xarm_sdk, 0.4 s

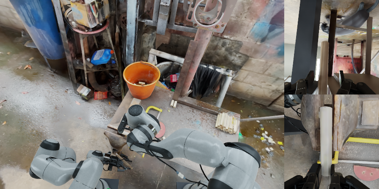R 299 75 218, 1 0 -100, 95 -30 1, 21. L 215 123 -214, -13 -97 -23, 99 -12 -7, 55. Camera -90 42 1262, 57 1 -82, 5 -100 2
right.set_servo_cartesian([299.2, 74.5, 217.7, 179.6, -0.1, 72.7])
right.set_gripper_position(202)
left.set_servo_cartesian([214.7, 123.0, -214.2, -162.0, 76.3, 100.8])
left.set_gripper_position(521)

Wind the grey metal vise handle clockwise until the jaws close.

right.set_servo_cartesian([301.8, 84.4, 203.0, 179.7, -0.1, 72.7])
right.set_gripper_position(0)
left.set_servo_cartesian([211.3, 126.3, -212.2, -160.9, 76.7, 101.9])
left.set_gripper_position(3)
